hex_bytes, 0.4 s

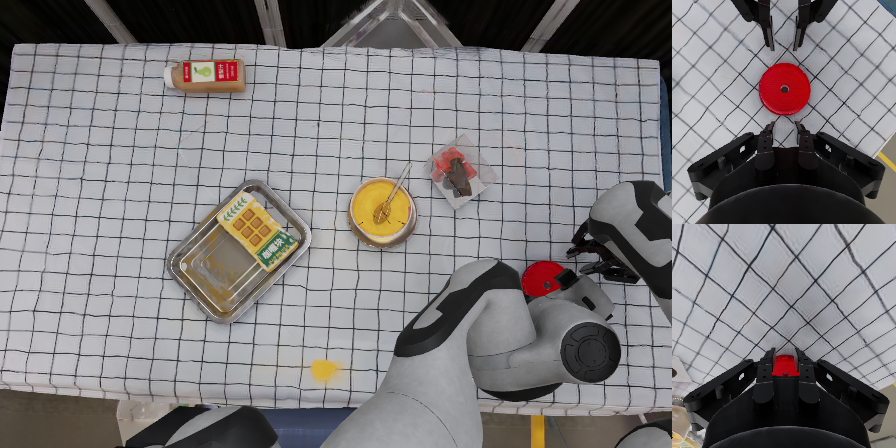R 466 870 82, -18 97 -14, 62 0 -78, 30. L 355 868 -9, 19 97 14, 63 -1 -78, 30. Camera 911, 0 99 17, 100 0 0

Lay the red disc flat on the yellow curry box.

80A7F88078057FB7FFA6A800800810800800800A4F
